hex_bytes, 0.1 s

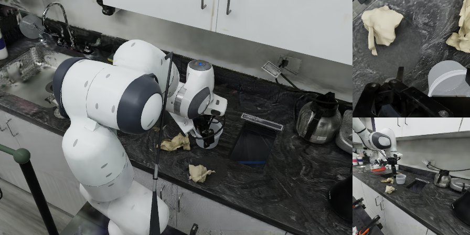R 93 882 829, 5 100 6, -46 -3 89, 88. Camera 986, 0 68 73, 100 0 0

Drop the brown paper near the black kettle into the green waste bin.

85C88A81181281883C00C
